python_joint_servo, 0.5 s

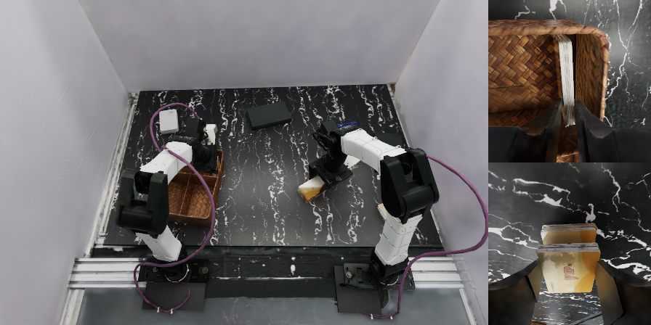R joints 21 108 74 -56 -1 77, 299 -151 39, -1 0 -100, -83 -55 1, 54. L joints -9 93 59 -31 11 -8, 333 215 62, 38 -26 -89, -10 -97 24, 15. Camera -176 64 966, 51 4 -86, 4 -100 -3
right.servo_j([0.371, 1.890, 1.283, -0.971, -0.015, 1.352])
right.gripper.move(0.054)
left.servo_j([-0.159, 1.629, 1.036, -0.537, 0.184, -0.138])
left.gripper.move(0.015)

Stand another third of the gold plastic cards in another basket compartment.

right.gripper.move(0.040)
left.servo_j([-0.158, 1.613, 1.081, -0.602, 0.182, -0.134])
